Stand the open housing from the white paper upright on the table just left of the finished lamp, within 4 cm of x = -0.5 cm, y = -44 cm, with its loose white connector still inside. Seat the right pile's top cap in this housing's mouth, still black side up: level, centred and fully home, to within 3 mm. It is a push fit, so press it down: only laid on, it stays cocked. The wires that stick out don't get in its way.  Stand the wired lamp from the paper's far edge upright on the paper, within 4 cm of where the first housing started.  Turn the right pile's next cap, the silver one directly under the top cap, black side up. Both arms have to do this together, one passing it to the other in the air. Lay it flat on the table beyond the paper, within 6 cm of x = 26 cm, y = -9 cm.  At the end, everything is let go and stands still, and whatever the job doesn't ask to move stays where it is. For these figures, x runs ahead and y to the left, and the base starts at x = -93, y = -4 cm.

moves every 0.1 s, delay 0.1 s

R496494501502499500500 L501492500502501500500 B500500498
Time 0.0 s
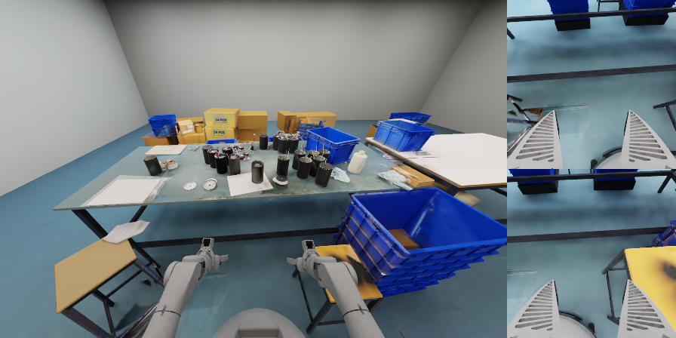C534 R564717352499586550600501499119e554611233 L449713355500585553600500501119e439611232 E500533

R491488502503498501500 L502483501503501500500
R480475502507495502500 L506464501507503499500
R472464502510492502500 L509449500510505498500
R468458501512491502500 L510442497511505499500
R467455502513491502500 L510439497511505499500
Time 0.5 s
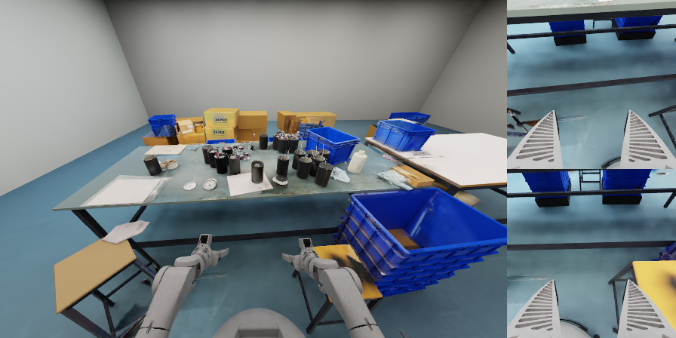C534 R555705354492580560600504508119e555610226 L451696356503578563600499496119e437609225 E500533

R467454501513491502500 L512438498512506498500
R466454501513491502500 L511437499512506498500
R466453502513491502500 L509437499512505498500
R466453502513491502500 L510436499513505498500
R466453502513491502500 L510439499512505499500
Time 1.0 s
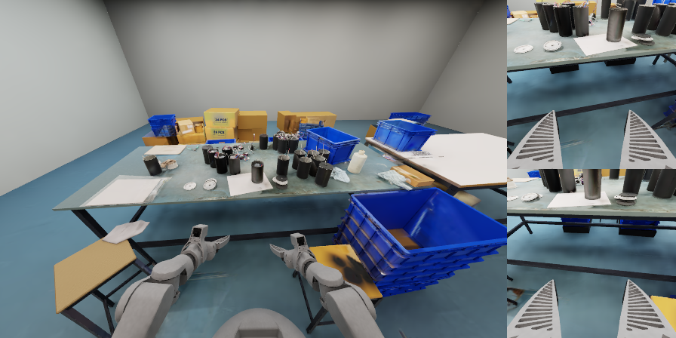C534 R537681356478563574597505524119e559606211 L457663356512562577599498486119e433604210 E500533

R465453502513490502500 L510442499511505499500
R466456502513491502500 L508457500508504499500
R468458502512492502500 L505472500505502499500
R477470501508494501500 L503486500503501499500
R486481500505496500500 L501494500
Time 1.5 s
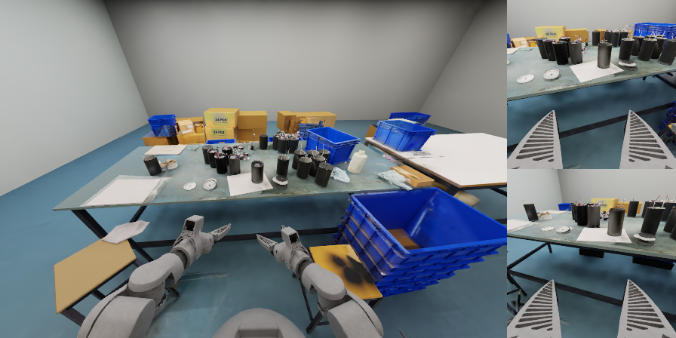C534 R520658358465545582592503539119e563603205 L460642357517550585598500480119e430599203 E500533

R493491499503498500500
R497497499
hold
hold
B505500499
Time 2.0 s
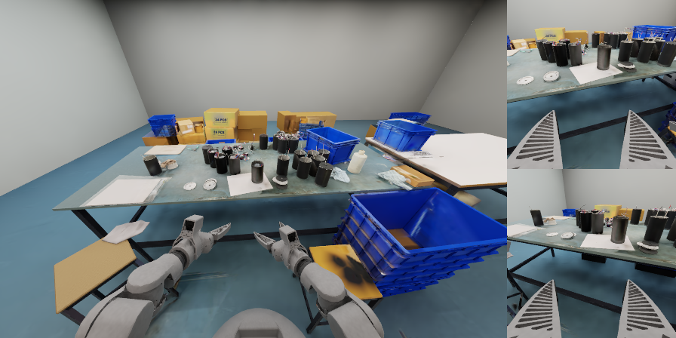C534 R518655358463542583591501541119e564603205 L460641356518550585598499480119e430599203 E500533

B510500499
B515500500
B519500500
B521500500
B521500500
B521500500
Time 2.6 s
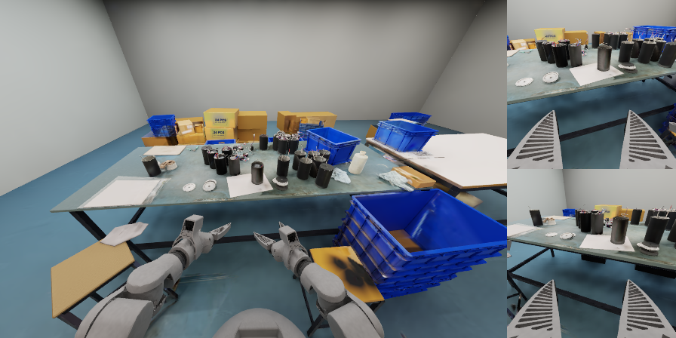C532 R516649358463542583592501540119e561597204 L458635357519549585598499479119e427592204 E500533

B521500500
B522500499
B522500500
B522500500
B522500500
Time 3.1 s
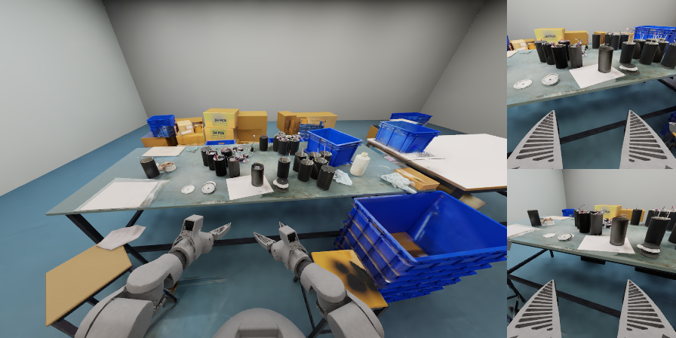C532 R514651357463542583591501541119e559599203 L456637356518549585598499480119e425595202 E500533

B521500500
B521499500
B521499500
B521499500
B522499500
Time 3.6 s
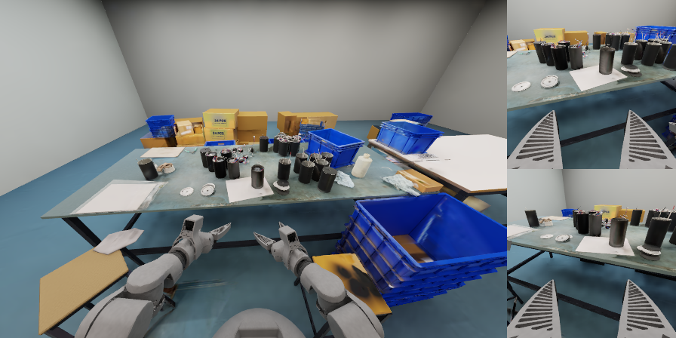C533 R515653356462542582591501541119e562601203 L457640355517549585598499480119e428597201 E500533

B522499500
B522499500
B522499500
B521499500
B521499500
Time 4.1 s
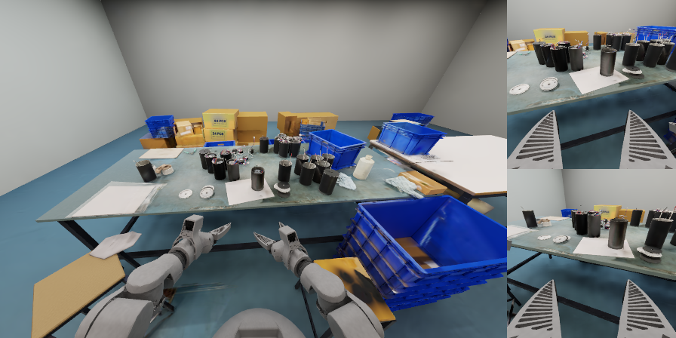C533 R514651354463542583592501540119e558599200 L456638353519549585598499479119e424595199 E500533

B521499500
B521499500
B522499500
B522499500
B522499500
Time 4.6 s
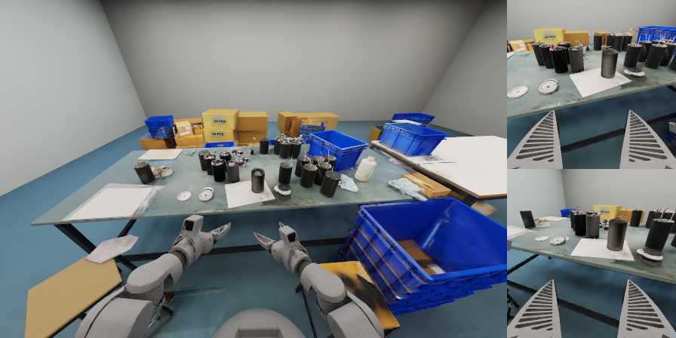C533 R515652354462542583591501541119e562600201 L457639353518549585598499480119e427596198 E500533

B522499500
B521499500
B521499500
B521499500
B521499500
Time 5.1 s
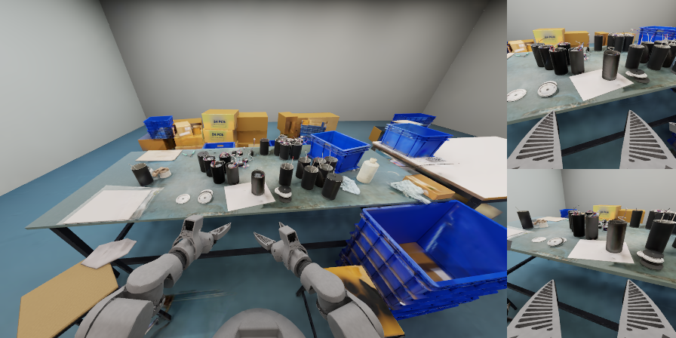C533 R514650358462542583591501541119e561598205 L457636357518549585598499480119e426594203 E500533

B522498500
B522498500
B522498500
B522498500
B522499500
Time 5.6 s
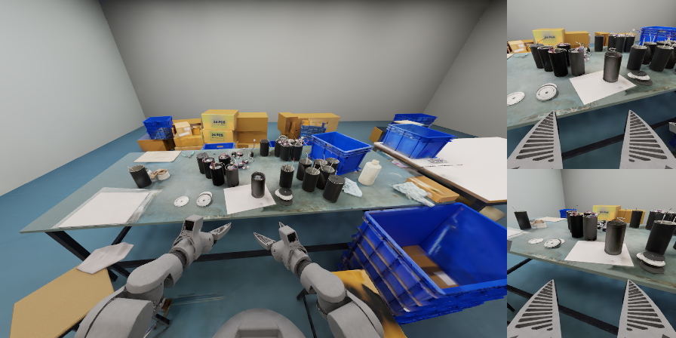C533 R514657357463542583592501540119e559605203 L457643357519549585598499479119e425601203 E500533

B521499500
B521499500
B521499500
B521499500
B522499500
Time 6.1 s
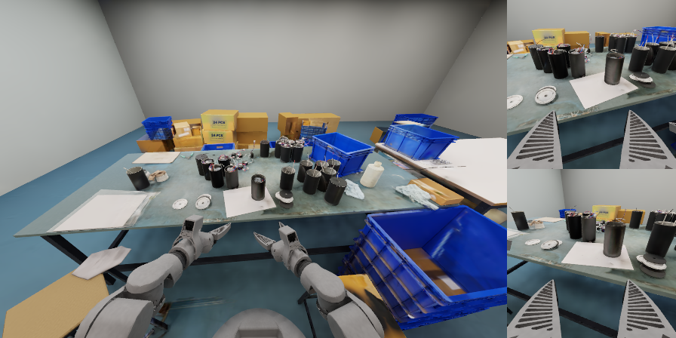C534 R515656351461542582591501542119e563604198 L458643349517549585598499481119e429600194 E500533

B522499500
B522498500
B522498500
B521498500
B521498500
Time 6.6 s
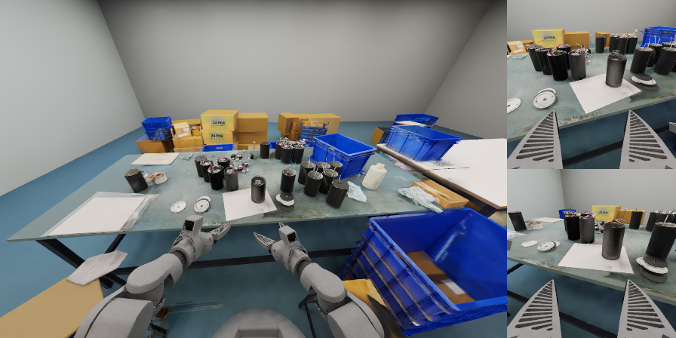C534 R514652354462542583591501541119e560600201 L456638353518549585598499480119e426596199 E500533

B521499500
B521499500
B522499500
B522499500
B522499500
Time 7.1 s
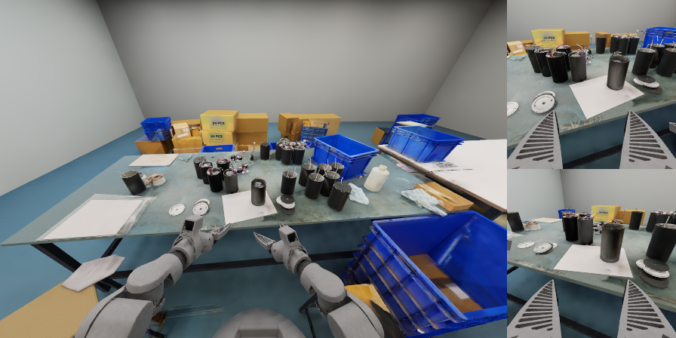C532 R516650355462542583591501541119e563598202 L459636354518549585598499480119e429594200 E500533

B522499500
B521498500
B521498500
B521498500
B521499500
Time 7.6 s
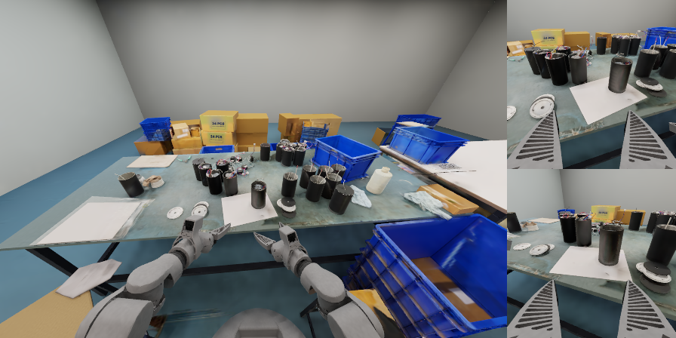C533 R517650355462542583591501541119e564598202 L460636354518549585598499480119e430594200 E500533

B522499500
B522499500
B522499500
B522499500
B521499500
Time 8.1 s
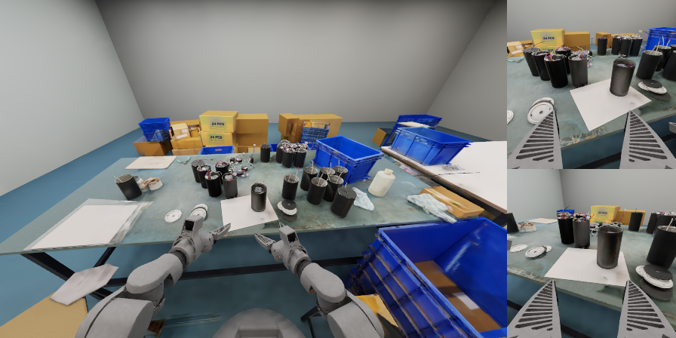C534 R519652356463542583591501541119e564600202 L461638355518549585598499479119e430595201 E500533

B521498500
B521498500
B521498500
B522498500
B522499500
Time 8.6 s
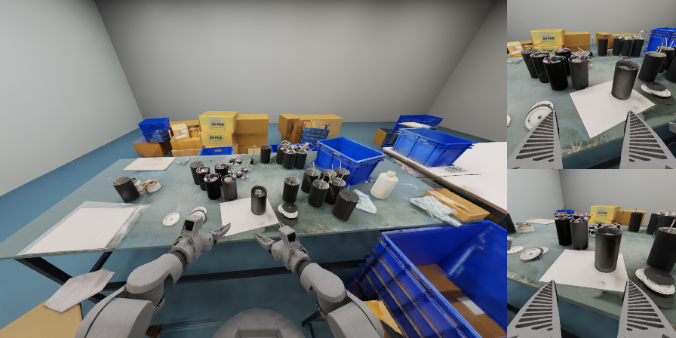C533 R517651355462542583591501541119e563599202 L460638354518549585598499480119e429595200 E500533

B522499500
B522499500
B522499500
B521499500
B521499500
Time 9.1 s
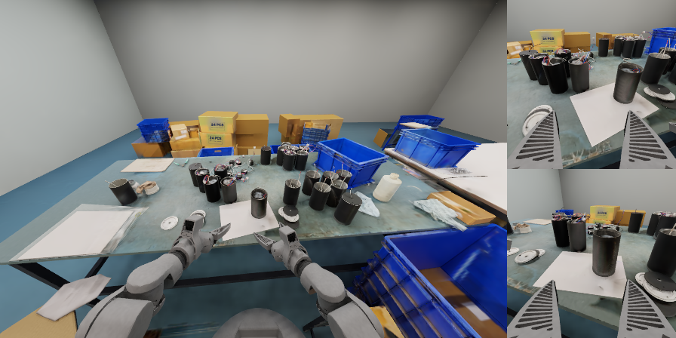C534 R518651357461542582590501543119e568599204 L461637355516549585598499482119e433595200 E500533

B521498500
B521498500
B522498500
B522498500
B522499500
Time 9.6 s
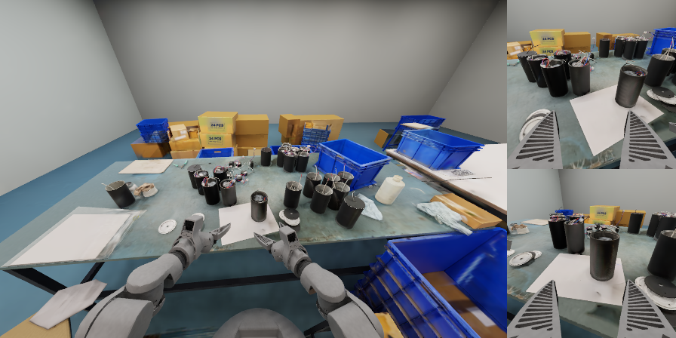C533 R519649353462542582591501541119e566597199 L461635351517549585598499481119e432593197 E500533

B522499500
B521499500
B521499500
B521499500
B521499500
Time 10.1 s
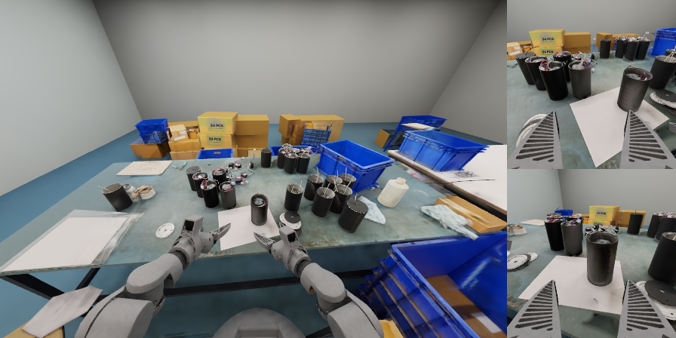C533 R510649355462542582591501542119e557597202 L453635353517549585598499481119e423593199 E500533

B522498500
B522498500
B522498500
B522498500
B521499500
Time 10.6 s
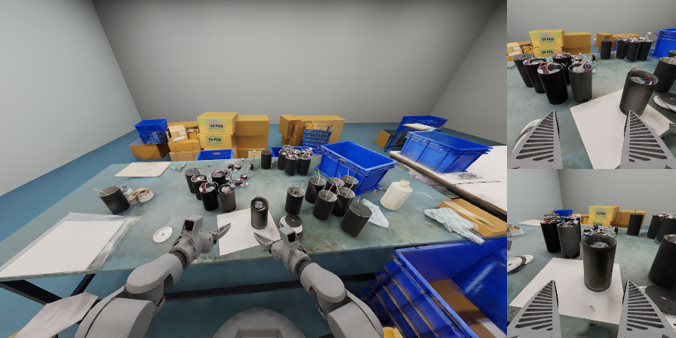C533 R510648356464542583592501539119e554596202 L453634356519549585598499478119e420592203 E500533

B521499500
B516499500
B511499500
B507499500
hold
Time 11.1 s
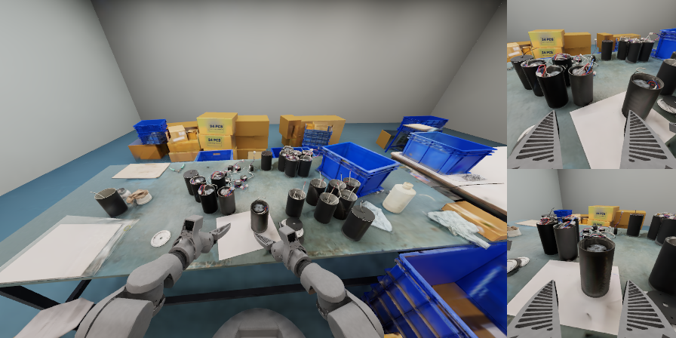C533 R514654355463542583591501541119e561602202 L457641354518549585598499480119e426598200 E500533

hold
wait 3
R499501507
R498503515
R495506530
R492508542500499501500
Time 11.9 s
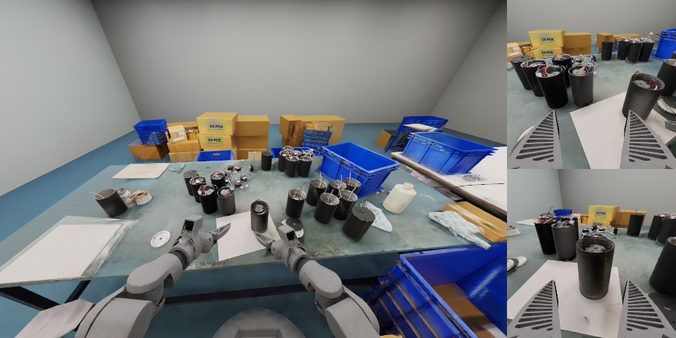C534 R514654360462542582591500541119e560602207 L456638355518549585598499480119e426596201 E500533

R488507545
R486505544
R485502536
R487500531
R491498522
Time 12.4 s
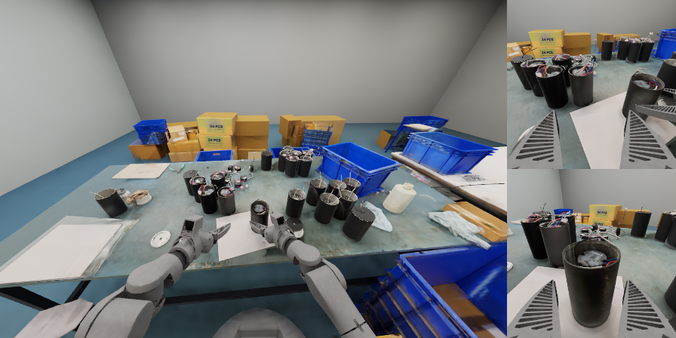C534 R508659378461542582590501543119e556608224 L456638355518549585598499480119e426596201 E500533

R495497515
R497498507
R498498503
R499498502
R499498502
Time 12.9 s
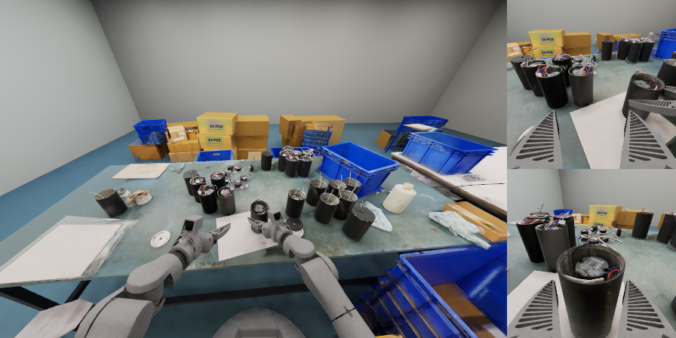C534 R506658382461542582590501543119e554609229 L456638355518549585598499480119e426596201 E500533

R499498502
R499499502
hold
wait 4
R500500500500500500460
R500499500500500500460
